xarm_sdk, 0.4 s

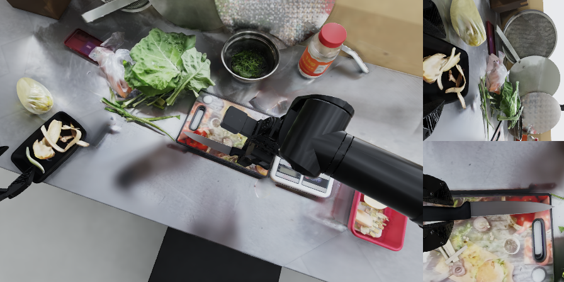R 443 68 43, 3 27 -96, 99 -10 0, 25. L 234 657 80, 93 -22 -28, -26 -96 -10, 92. Camera 234 96 771, 28 9 -95, 32 -95 0
right.set_servo_cartesian([442.6, 67.9, 43.5, 179.9, -15.6, 84.1])
right.set_gripper_position(227)
left.set_servo_cartesian([233.8, 657.3, 79.5, -160.5, -72.8, -33.9])
left.set_gripper_position(850)

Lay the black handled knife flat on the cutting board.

right.set_servo_cartesian([442.1, 68.6, 31.0, 180.0, -15.3, 84.6])
right.set_gripper_position(67)
left.set_servo_cartesian([233.7, 657.4, 79.4, -160.3, -72.7, -34.1])
left.set_gripper_position(847)
